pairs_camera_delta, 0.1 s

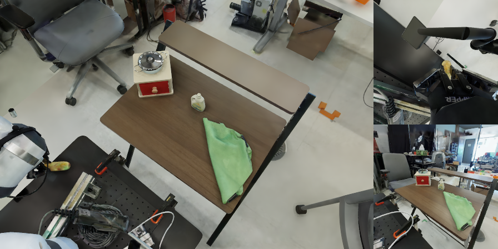R -504 153 924, 0 46 89, -5 -89 46, 23. Camera 915, 0 -46 -89

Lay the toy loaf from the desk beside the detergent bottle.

position x=+0 y=-2 z=-2 grip=-23
